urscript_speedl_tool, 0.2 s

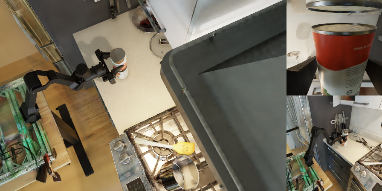R -127 1282 587, 89 -11 45, -45 1 89, 70. Camera 1466, 0 95 30, 100 0 0

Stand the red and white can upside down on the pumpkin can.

speedl(in_tool([0.026, -0.003, -0.011, -0.02, 0.01, 0.02]), a=5)
rq_move(166)
